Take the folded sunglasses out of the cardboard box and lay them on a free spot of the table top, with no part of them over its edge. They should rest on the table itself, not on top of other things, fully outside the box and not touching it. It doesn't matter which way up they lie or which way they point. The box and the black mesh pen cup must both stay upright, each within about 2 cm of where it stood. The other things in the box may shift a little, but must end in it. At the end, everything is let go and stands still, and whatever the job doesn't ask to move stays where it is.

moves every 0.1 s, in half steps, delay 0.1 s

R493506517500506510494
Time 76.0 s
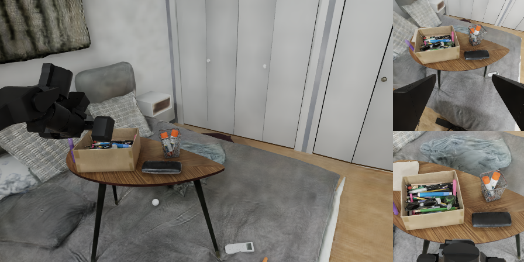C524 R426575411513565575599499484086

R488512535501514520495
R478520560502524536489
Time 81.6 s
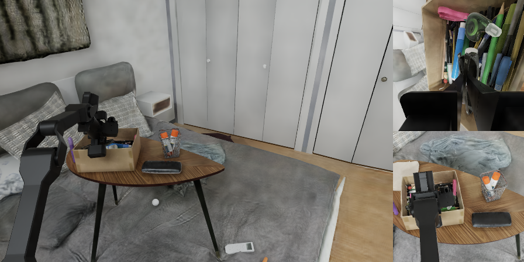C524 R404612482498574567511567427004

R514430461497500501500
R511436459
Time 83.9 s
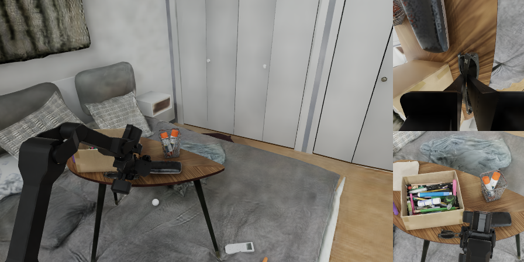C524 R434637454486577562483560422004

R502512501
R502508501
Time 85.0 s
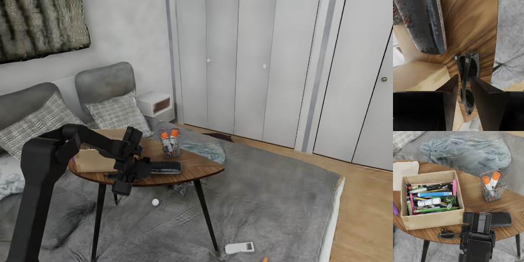C524 R433638455486577562483559422013

R503490495
R502484489
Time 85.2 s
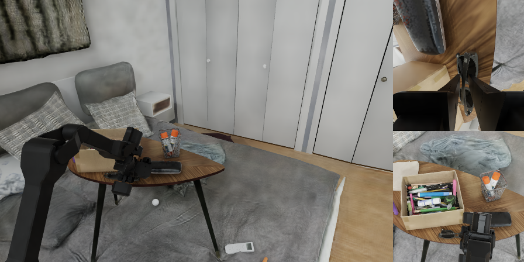C524 R434638454486577562482559421013

R505466479500500500506
R508452471502500501506
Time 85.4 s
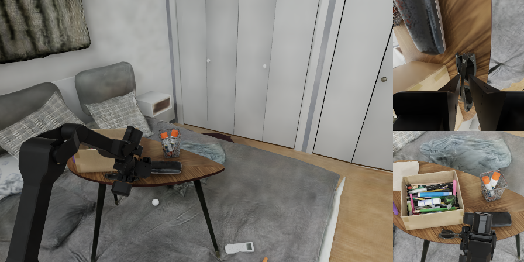C524 R434636452486578561482559421017

R506432463502500501516
R510424458500500500513
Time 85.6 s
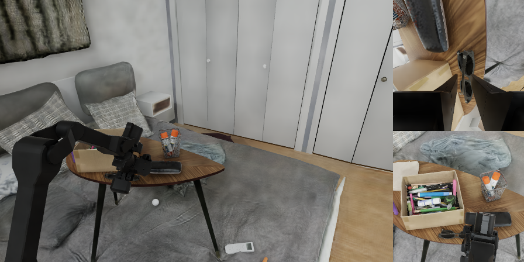C524 R435630449486577562481559421027

R509424462501500498520
R509428465501500498512
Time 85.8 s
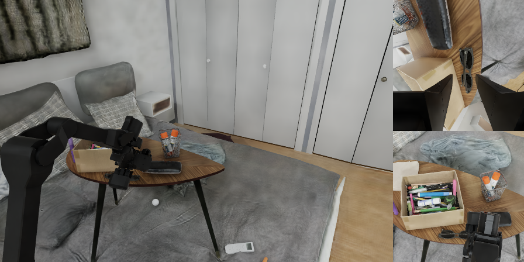C524 R436622445486578561482559421040

R505458482500500500506
R501482496
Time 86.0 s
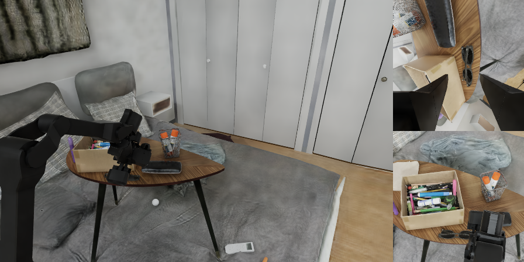C524 R437616442486578561482559421046

hold
hold
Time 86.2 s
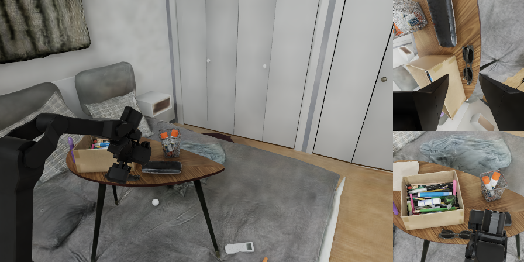C524 R437616442486578561482559421046

hold
hold
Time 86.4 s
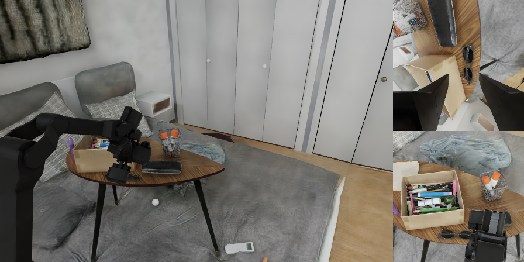C524 R437616442486578561482559421046

hold
hold
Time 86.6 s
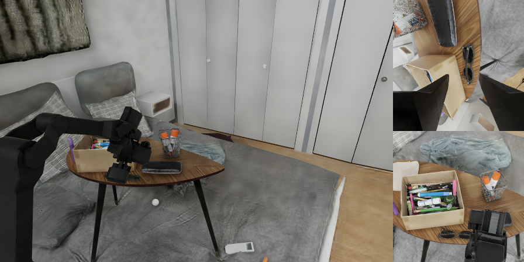C524 R437616442486578561482559421046

hold
hold
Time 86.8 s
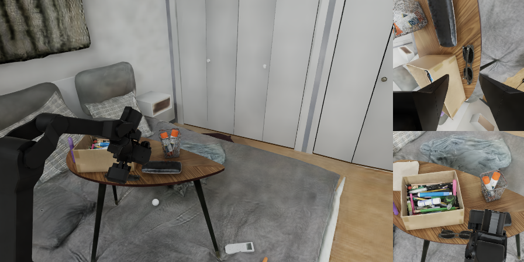C524 R437616442486578562482559421046

hold
hold
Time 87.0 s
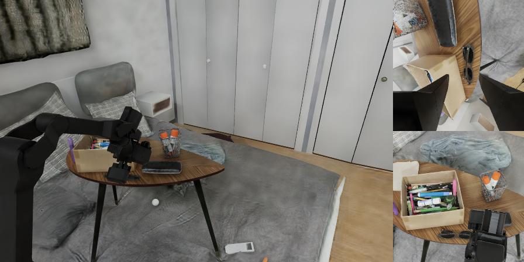C524 R437616442486578562482559421046

hold
hold
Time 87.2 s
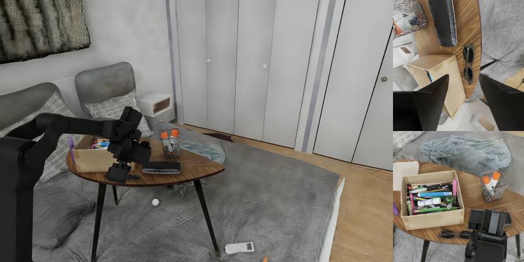C524 R437616442486578562482559421046

hold
hold
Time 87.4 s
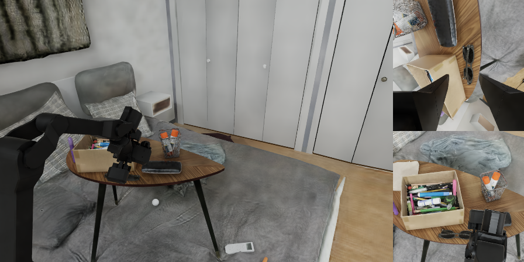C524 R437616442486578562482559421046

done
